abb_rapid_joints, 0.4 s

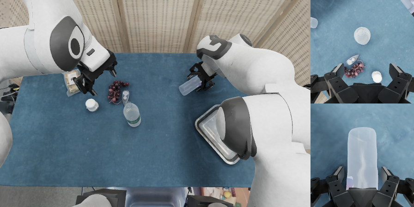R joints 12 42 -12 -101 43 126 156, 619 -158 27, -11 43 -90, 78 60 19, 71. L joints 7 -15 -7 -132 -11 111 85, 440 210 313, -9 -14 -99, -81 58 -1, 85. Camera 153 17 873, 37 2 -93, 6 -100 0
T_ROB_R: MoveAbsJ [11.8,41.8,-12.0,-100.6,43.3,126.4,156.2], vmax, fine, tool0;
T_ROB_R: g_MoveTo 71.0;
T_ROB_L: MoveAbsJ [6.8,-15.0,-7.2,-132.1,-10.7,111.3,84.9], vmax, fine, tool0;
T_ROB_L: g_MoveTo 85.0;

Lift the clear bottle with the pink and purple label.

T_ROB_R: MoveAbsJ [11.5,41.7,-11.9,-100.5,43.2,126.2,156.1], vmax, fine, tool0;
T_ROB_R: g_MoveTo 11.4;
